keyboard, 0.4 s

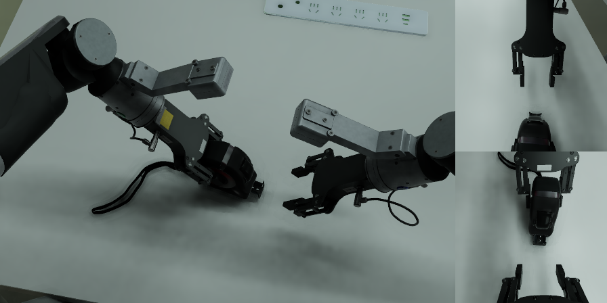R 101 763 382, -62 76 18, 28 0 96, 46. L -13 765 424, 64 74 -17, -25 -1 -97, 44. Camera 821, 0 86 50, 100 0 0

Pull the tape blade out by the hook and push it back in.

R> x1 L> a2 s7 e2 x16
